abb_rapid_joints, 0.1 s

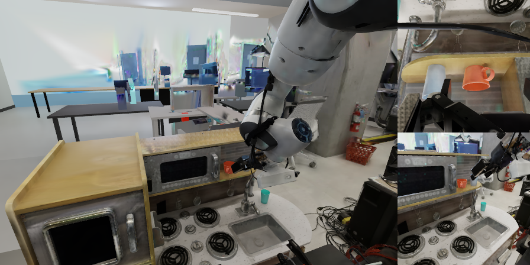R joints 22 16 -25 -128 135 170 -134, 604 -68 324, 69 3 -73, -5 100 0, 88. Camera 6 306 720, 90 -27 -33, -29 -96 0
MoveAbsJ [22.4,16.0,-25.0,-127.8,134.5,170.1,-133.6], vmax, fine, tool0;
g_MoveTo 88.0;

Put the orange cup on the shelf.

MoveAbsJ [22.3,16.5,-24.9,-127.4,134.3,170.3,-133.2], vmax, fine, tool0;
